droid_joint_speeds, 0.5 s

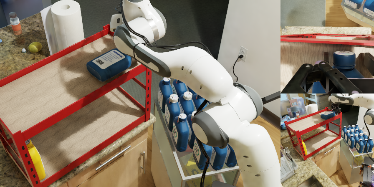R joints -23 28 -16 -63 0 107 -97, 621 -447 375, 15 -27 -95, -84 47 -27, 64. Camera 198 617 1315, 24 -65 -72, -94 -35 0

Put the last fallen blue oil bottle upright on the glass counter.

[0.00, 0.00, 0.00, -0.01, 0.00, 0.00, 0.00, 0.28]
